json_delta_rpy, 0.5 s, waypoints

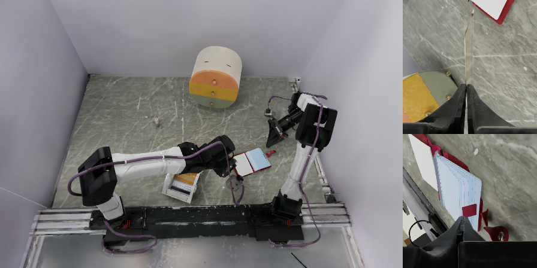R 303 -317 44, -26 72 -65, 22 -61 -76, 0. L 201 -99 159, 31 -61 -73, -45 58 -68, 1. Camera -175 35 938, 51 -5 -86, -3 -100 4

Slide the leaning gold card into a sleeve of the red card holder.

{"right": {"position": {"x": 0.1, "y": 0.1, "z": 0.3}, "rotation": {"roll": 0.1, "pitch": -0.1, "yaw": 0.0}}, "left": {"position": {"x": 17.8, "y": -77.2, "z": -8.7}, "rotation": {"roll": -6.9, "pitch": -6.2, "yaw": -15.5}, "grip": 0.00}}
